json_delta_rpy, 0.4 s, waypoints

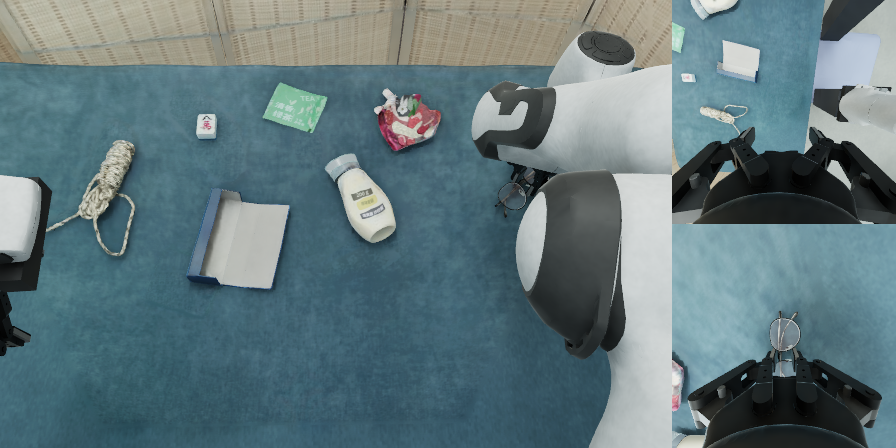R 615 -405 28, 0 0 -100, -76 -66 0, 23. L 331 255 326, 1 1 -100, -100 -4 -1, 85. Camera 128 -59 887, 44 -1 -90, -3 -100 0

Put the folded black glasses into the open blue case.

{"right": {"position": {"x": -10.1, "y": 57.5, "z": 64.5}, "rotation": {"roll": 0.1, "pitch": -0.1, "yaw": 3.3}, "grip": 0.00}, "left": {"position": {"x": 30.6, "y": -4.6, "z": -32.0}, "rotation": {"roll": -6.6, "pitch": -2.1, "yaw": 6.5}, "grip": 0.56}}
